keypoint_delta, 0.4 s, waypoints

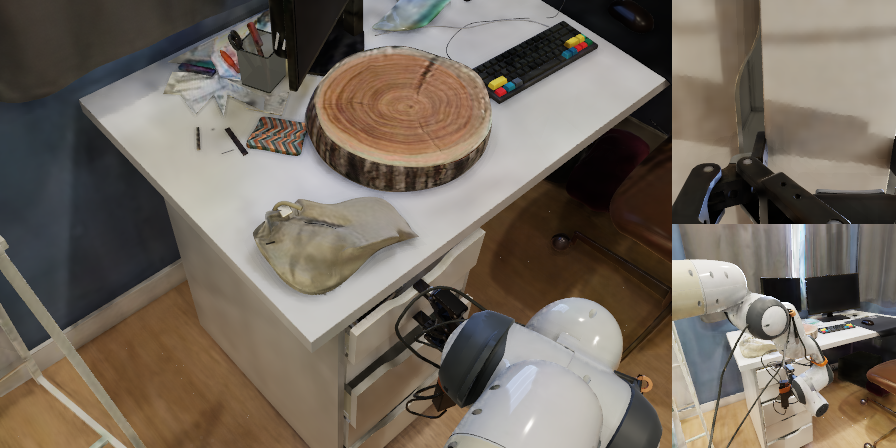R 138 1064 713, -68 -1 74, 1 -100 0, 84. Camera 950, 0 77 64, 100 0 0

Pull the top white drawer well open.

R558500434503461501501542502
